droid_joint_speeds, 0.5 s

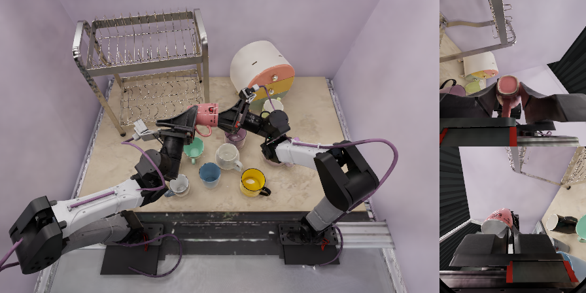R joints 30 97 47 69 -41 93, 298 28 297, 29 93 23, 23 17 -96, 6. L joints -51 62 29 52 -41 -70, 290 86 331, 96 -14 23, -24 -10 97, 53. Camera -114 10 858, 49 -1 -87, 0 -100 1

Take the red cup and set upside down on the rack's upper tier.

[0.00, -0.01, 0.00, -0.01, 0.01, 0.00, 0.62, 0.00, 0.00, 0.00, -0.02, 0.01, 0.00, 0.87]
